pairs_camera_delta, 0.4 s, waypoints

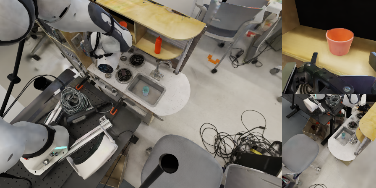R -120 -374 818, 12 -78 62, 99 12 -3, 88. Camera 888, 0 -38 -92

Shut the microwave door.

position x=-2 y=+0 z=-16 rotation rx=+1.3 ry=+0.5 rz=-1.7
